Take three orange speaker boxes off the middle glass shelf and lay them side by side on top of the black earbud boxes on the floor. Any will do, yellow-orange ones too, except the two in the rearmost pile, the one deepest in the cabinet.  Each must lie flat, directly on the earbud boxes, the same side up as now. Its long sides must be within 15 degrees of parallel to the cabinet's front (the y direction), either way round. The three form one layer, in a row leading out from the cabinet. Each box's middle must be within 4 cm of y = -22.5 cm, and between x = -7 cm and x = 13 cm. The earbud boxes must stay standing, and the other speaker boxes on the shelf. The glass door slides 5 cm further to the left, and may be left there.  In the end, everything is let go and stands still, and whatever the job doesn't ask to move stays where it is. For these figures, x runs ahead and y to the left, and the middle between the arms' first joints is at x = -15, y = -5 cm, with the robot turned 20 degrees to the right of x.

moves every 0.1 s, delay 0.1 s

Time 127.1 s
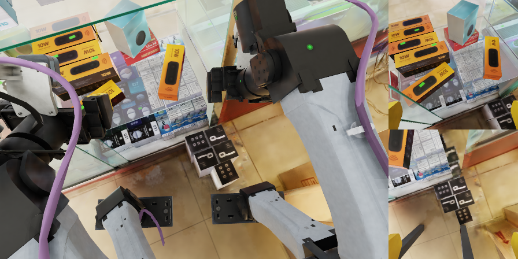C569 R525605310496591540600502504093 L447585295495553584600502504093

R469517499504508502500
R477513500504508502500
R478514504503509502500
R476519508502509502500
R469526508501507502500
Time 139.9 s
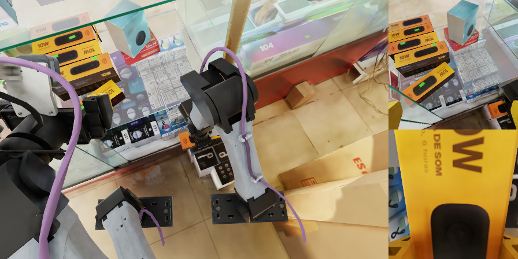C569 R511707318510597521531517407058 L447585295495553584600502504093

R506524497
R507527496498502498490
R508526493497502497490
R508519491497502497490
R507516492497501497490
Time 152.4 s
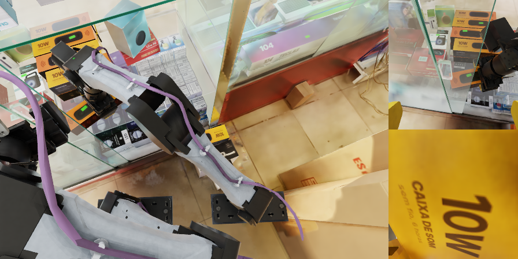C569 R425659327472596506565524428061 L425585283456553572586503551093

R496466504506500506490
R496466504506500506490
R495466504506500506490
R495465504506500506490
R494466504506500506490
R494471504505500506490
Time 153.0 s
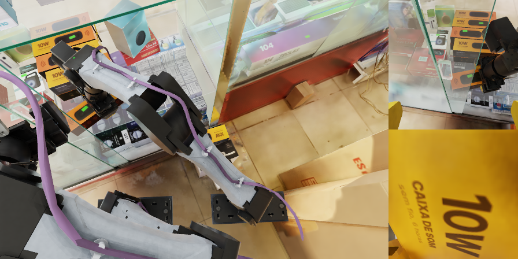C569 R425655327471595507565526428061 L425585283456553572586503551093

R495480503504500504490
R497492502502500502490
R499502501
R499505500
R499505499
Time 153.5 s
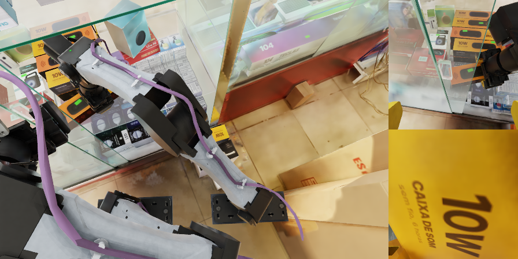C569 R424649328467594511564531429061 L425585283456553572586503551093

R499505499
R499505499
R500505500
R500505500
R500504500
R500505500
R501504500
R508497505501504501490
R515489511503507503490
R528481515504511504490
R534463521507514508490
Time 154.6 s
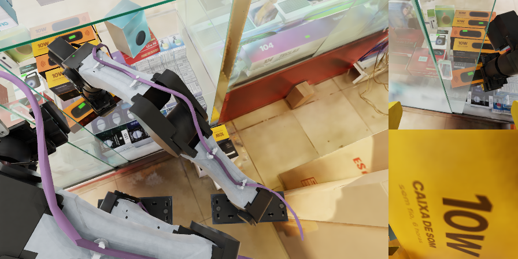C569 R426654327469595510564528428061 L425585283456553572586503551093

R531451528510515510490
R532454527510515510490
R535466520508513509490
R538481510505512506490
R541487503504511504490
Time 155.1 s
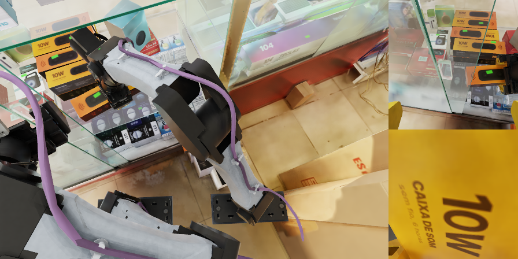C569 R443646331467592520551535421061 L425585283456553572586503551093

R539487501504510505490
R540484499505510506490
R526481503505508506490
R525484502505507506490
R526490498505506506490
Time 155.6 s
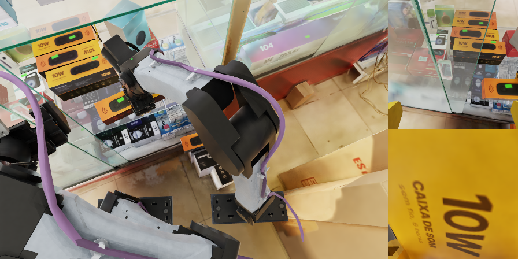C569 R457647328469592523544535417061 L425585283456553572586503551093

R536497490504506504490
R527494495503505503490
R524494497503505504490
R523498496504505504490
R533505489502505503490
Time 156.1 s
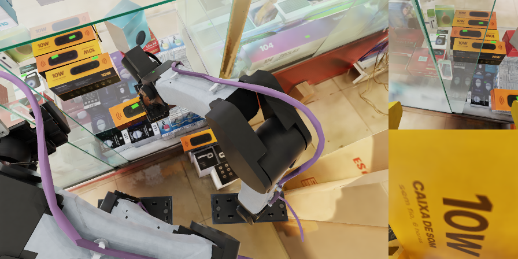C569 R468650323470592525540536416061 L425585283456553572586503551093

R525501492502504502490
R523502495502503503490
R523504494503503504490
R530510489502503503490
R523506493502502502490
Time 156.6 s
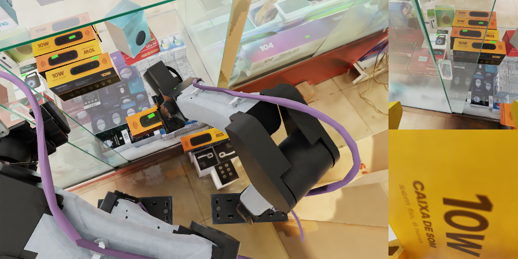C569 R483657315472593525536534413061 L425585283456553572586503551093

R520507494502501502490
R521508495503501503490
R528514490502502503490
R521510493501501503490
R519511494502500504490
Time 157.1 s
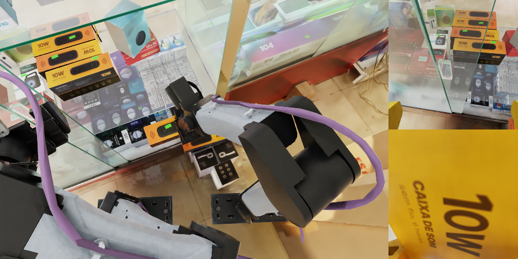C569 R493664311475594525534532412061 L425585283456553572586503551093

R518512496504500505490
R525518492504501505490
R518512494503500504490
R515513497504499504490
R515514500505499505490
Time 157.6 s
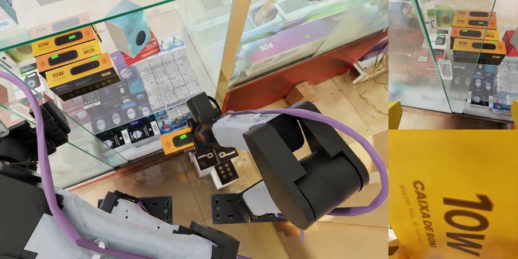C569 R504672305477594525532532411061 L425585283456553572586503551093

R522521497504500505490
R517518495502500504490
R516522494501499503490
R516524495502498504490
R522531493502499504490
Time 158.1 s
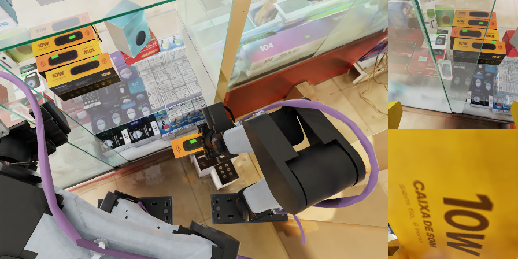C569 R513681303475593529529535411061 L425585283456553572586503551093

R516523494502498503490
R512521497503497504490
R512521501506497505490
R515526498504498504490
R517531493503498503490
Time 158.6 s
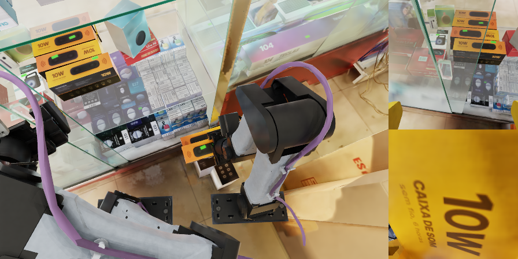C569 R523693300477593528526534410061 L425585283456553572586503551093

R513531497505497504490
R510525501506497504490
R506527505506497504490
R501529511507496504490
R500531511506497504490
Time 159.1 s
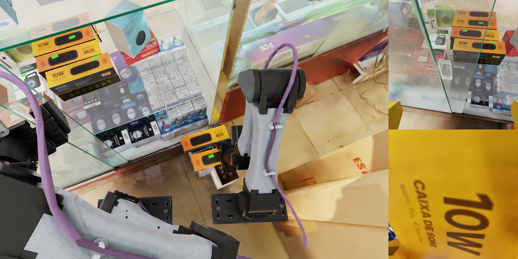C569 R528705297477593527526533409061 L425585283456553572586503551093

R497528509505498504490
R494522507503498504490
R492519507502498504490
R493516504501499504490
R493512498499499504490
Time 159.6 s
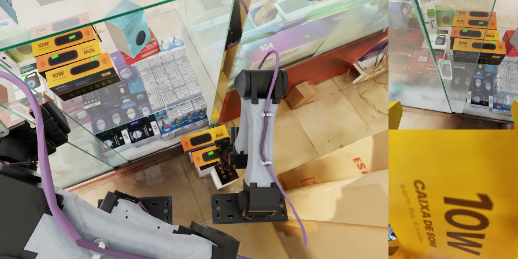C569 R529717304476591534527540412061 L425585283456553572586503551093

R492511494497499504490
R492510494497499504490
R492511494497499504490
R493512491496500504490
R493510490495500504490
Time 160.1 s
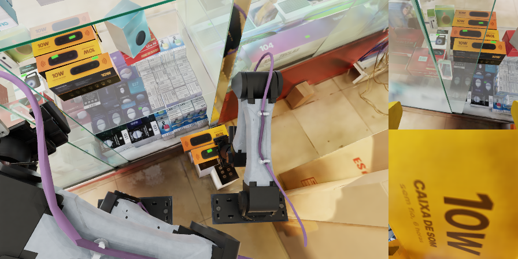C569 R528720307476590535528541413061 L425585283456553572586503551093

R493509490496500504490
R493509491496500504490
R494508488495500504490
R495506488495500504490
R495504488495501504490
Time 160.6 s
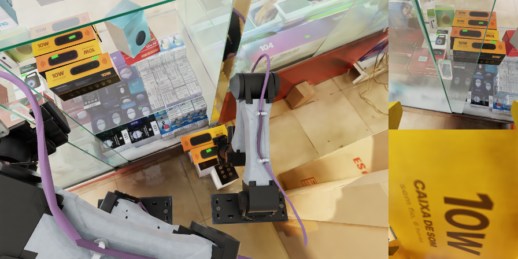C569 R528722308475590535528541413061 L425585283456553572586503551093

R495504488495501504490
R495504488495500504490
R495504488495500503490
R495504488496500503490
R496504489496500502490
R498503491497500502490
R499501495
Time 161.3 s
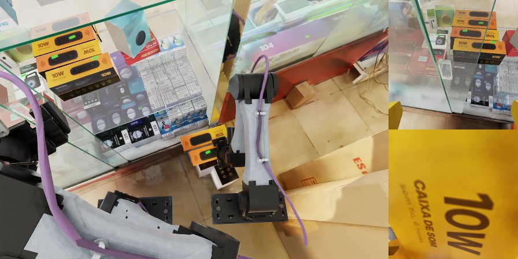C569 R526723305473591533527539412061 L425585283456553572586503551093

R500500498
R501500498
R501500498
R501500498
R501500498
R501500498
R501500498
R501500498
hold
R500500498
R501500498499500499524
R500500499500500499524
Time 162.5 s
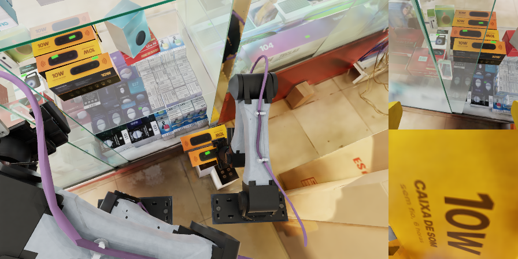C569 R526723305472591532527539412061 L425585283456553572586503551093

R501500500500500499521
hold
R501500502
hold
R501491501
R501483501
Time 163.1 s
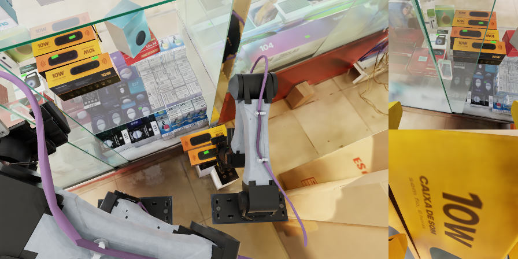C569 R526723304472591531527539412083 L425585283456553572586503551093

R500473501
R500466506
R495457507502500500500
R490451503500499501500
R481446500498499502500
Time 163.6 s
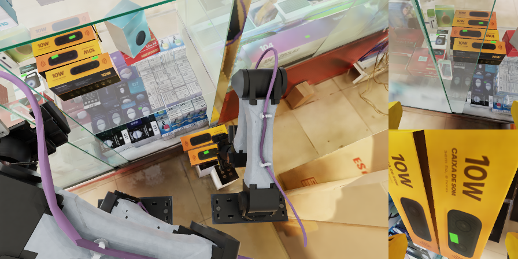C569 R525711304472590532527540412083 L425585283456553572586503551093

R474444498497499503500
R468446496495500503500
R466448494492501503500
R465451494490502502505
R464452497488502502505
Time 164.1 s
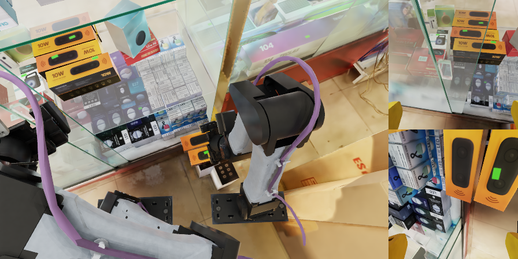C569 R511686306463587533530545416084 L425585283456553572586503551093

R461453505489503501500
R460454510490503501500
R459457515491503501500
R458458520492503501500
R462464523494503501500
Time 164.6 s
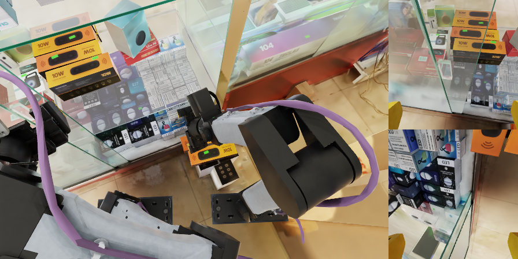C569 R492667311457587525530540413087 L425585283456553572586503551093

R466471523495503501500
R471481520494503500500
R482489512495502499500
R478488516497501499500
R474486520497501500500
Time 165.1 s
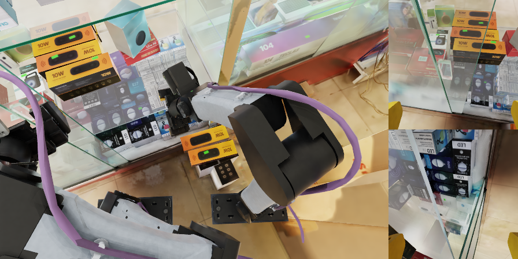C569 R480658319455587522527537411087 L425585283456553572586503551093

R465483527498501502500
R472484522
R472486520499501502505
R470488521498501502505
R464487526497501502500
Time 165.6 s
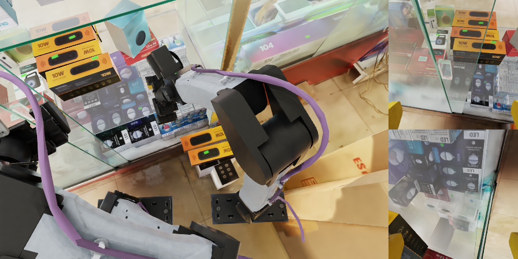C569 R469654328454586521526536410090 L425585283456553572586503551093

R471488520
R471488519498501503500
R471490518498501502500
R468491520498501502500
R471491517498501502500
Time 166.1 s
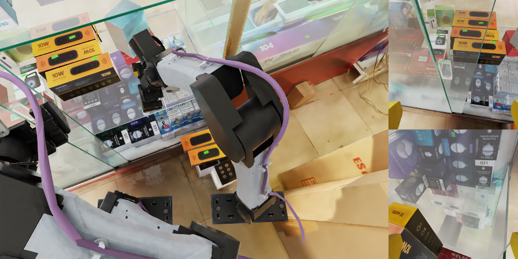C569 R458652338452585520524535409092 L425585283456553572586503551093

R476492512498501502500
R480493510
R482494509
R483494507498501502500
R485494506
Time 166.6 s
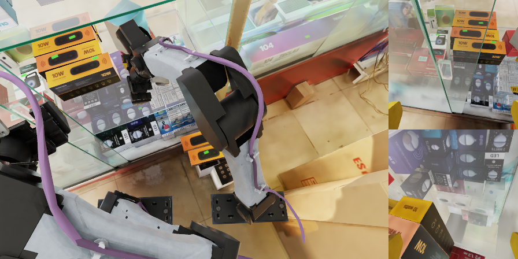C569 R451650343451585520522534409092 L425585283456553572586503551093

R487495504
R487495504
R487495504
R485494505
R486494505
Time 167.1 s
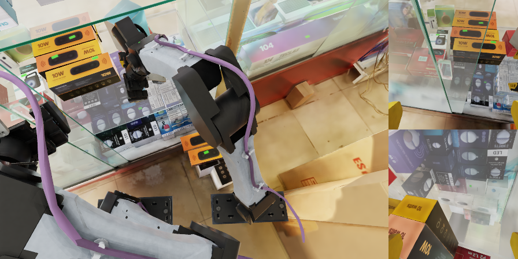C569 R448650345451585520521533408092 L425585283456553572586503551093

R489494504
R492495502
R493496501
R493496501
R492495502
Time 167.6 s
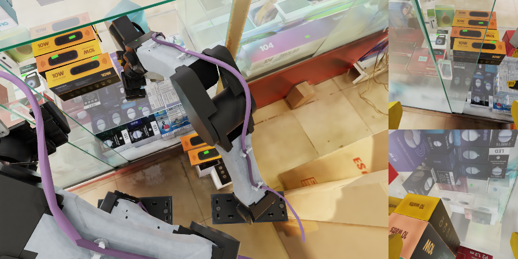C569 R447650346451585519521533408092 L425585283456553572586503551093

R493496501
R495497500
hold
hold
hold
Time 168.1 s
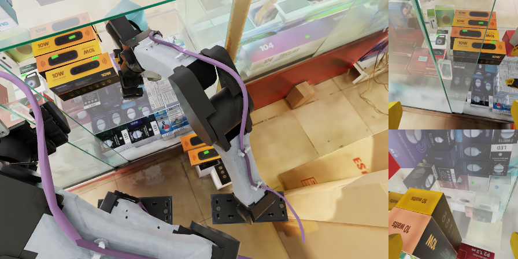C569 R445649346450585519521533408092 L425585283456553572586503551093

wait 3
R495502502501501501500
R489505504502501501500
R484507506503501501500
R480507508504500501500
R483503509505501501500
R487499510506501501500
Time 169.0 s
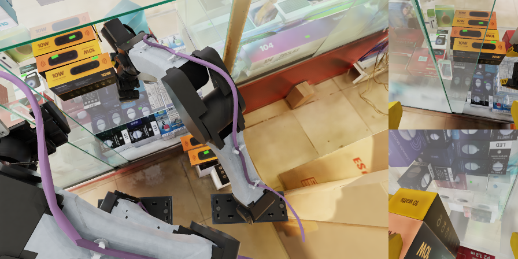C569 R441652345450585517522532408092 L425585283456553572586503551093

R493495504503501501500
R494493499501500501500
R495493494499499500500
R496493490497498499500
R497493486495497499500
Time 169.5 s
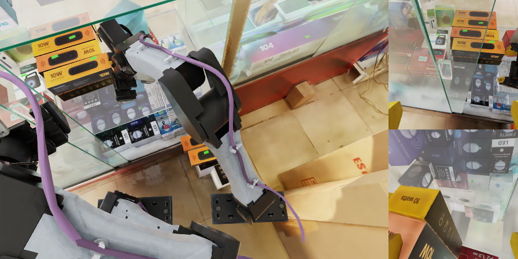C569 R439651345451585517521531407092 L425585283456553572586503551093

R498494484494497499500
R498496482493497499500
R498497480493496499500
R497496480493496499500
R497496481493496499500
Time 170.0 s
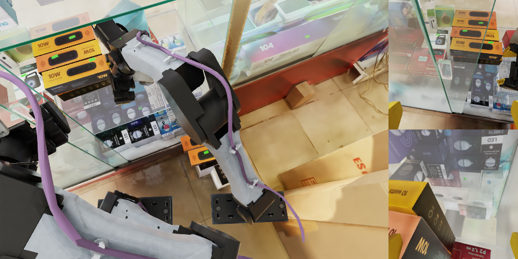C569 R439650341452587511523525406092 L425585283456553572586503551093

R497495484494497499500
R498497485495497499500
R498499485495497499500
R498499485495497499500
R498499487496498500500
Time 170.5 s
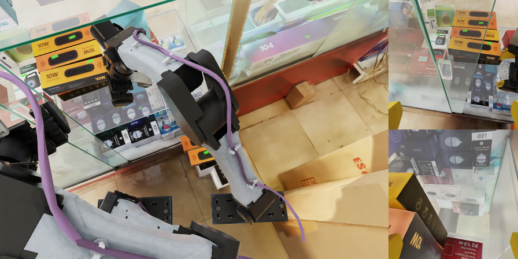C569 R438649338453588506526520406092 L425585283456553572586503551093

R498499490497498500500
R499500493
R499500493
R499500494
R499500495
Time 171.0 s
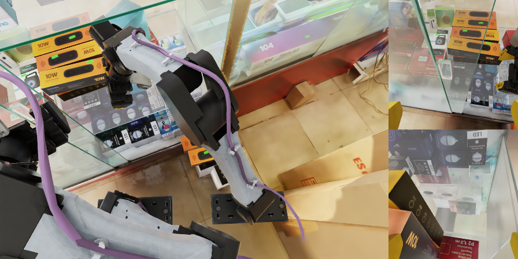C569 R438649336453588504527518405092 L425585283456553572586503551093

R499500495
R499500496
R499500497
hold
hold
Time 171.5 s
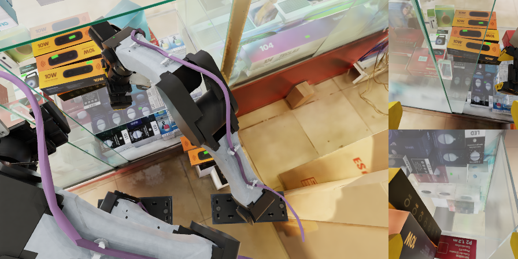C569 R438649335453588502527517405092 L425585283456553572586503551093

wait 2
R501490503503500501500
R501480506506499501500
R491477515511500501500
R481474524516500501500
R472477531520500500500
R471489533520501499500
R482506529515503496500
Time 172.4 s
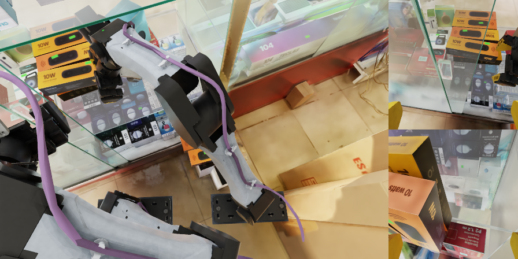C569 R430640338450586511529528409092 L425585283456553572586503551093

R489513529513504495500
R492508530513504497500
R491501529513504498500
R491498526512504499500
R491498524511503499500
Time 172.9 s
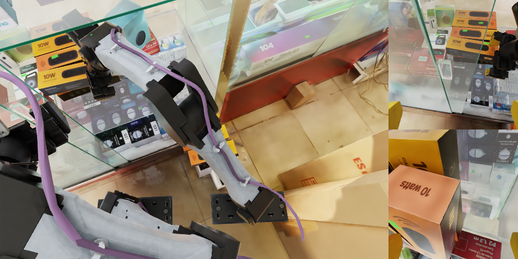C569 R424644344452586519529536411092 L425585283456553572586503551093

R495500520509503499500
R497502520508503499500
R497503519508504498500
R495503520508504499500
R496503518508504498500
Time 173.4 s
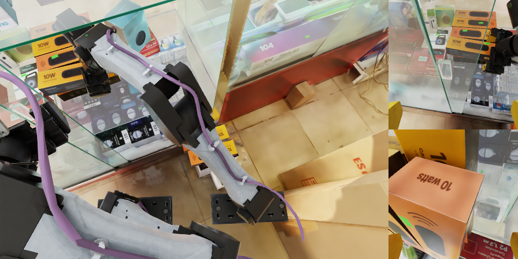C569 R420644346452584523528540413092 L425585283456553572586503551093

R499503516506504498500
R501501515506504498500
R504501514505504498500
R505501513504504498500
R505501512504503498500
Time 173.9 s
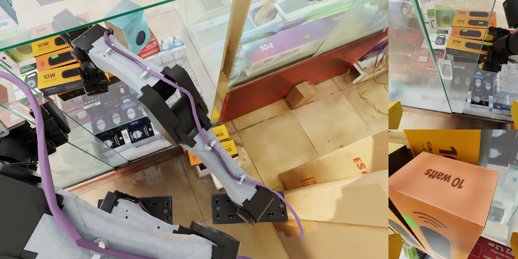C569 R419644347452584525528542414092 L425585283456553572586503551093

R505501512504503498500
R505502511504503498500
R504502509503502499500
R502501507
R500500505
